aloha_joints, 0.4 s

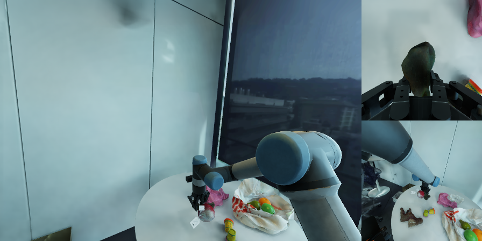R joints -175 -54 90 -128 -95 1, 664 171 115, 4 -9 -99, 8 -99 9, 26. Camera -4 537 707, 94 -31 -14, -31 -95 7
[-3.050, -0.936, 1.567, -2.235, -1.665, 0.011, 0.30]

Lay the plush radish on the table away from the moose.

[-3.030, -0.688, 1.199, -2.116, -1.713, 0.195, 0.00]
